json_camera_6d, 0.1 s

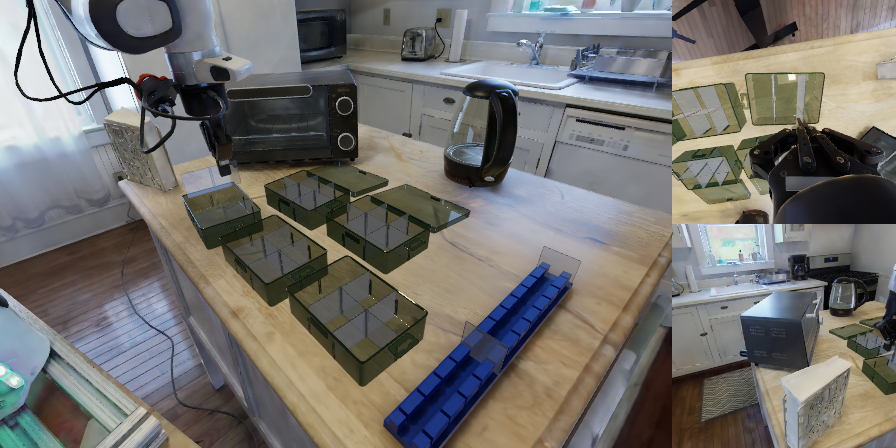R -222 -109 695, 6 81 58, -53 -47 71, 2. Camera 384, -4 -84 -54
{"arm": {"position": [-0.222, -0.109, 0.695], "rotation": [-0.844, 0.348, -0.409, -0.534, -0.465, 0.706], "gripper": 0.002}}

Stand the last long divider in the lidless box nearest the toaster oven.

{"arm": {"position": [-0.227, -0.109, 0.696], "rotation": [-0.838, 0.365, -0.406, -0.543, -0.477, 0.691], "gripper": 0.000}}
